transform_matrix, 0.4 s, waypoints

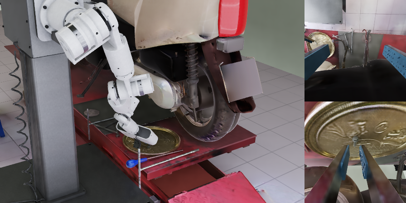R 442 27 40, 62 38 -69, -46 88 7, 17. L 352 422 425, -3 -2 -100, -6 100 -2, 94. Camera -493 -1502 1036, 48 77 -41, 85 -53 0
right matrix: -0.633 -0.464 0.620 0.442 -0.279 0.884 0.376 0.027 -0.722 0.065 -0.689 0.040; gripper: 0.017
left matrix: -0.997 -0.063 -0.034 0.352 -0.062 0.998 -0.021 0.422 0.035 -0.019 -0.999 0.425; gripper: 0.094

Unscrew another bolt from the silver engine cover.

right matrix: -0.488 -0.186 0.853 0.487 0.081 0.963 0.256 -0.003 -0.869 0.194 -0.456 0.112
left matrix: -0.997 -0.064 -0.034 0.352 -0.063 0.998 -0.019 0.422 0.035 -0.017 -0.999 0.425
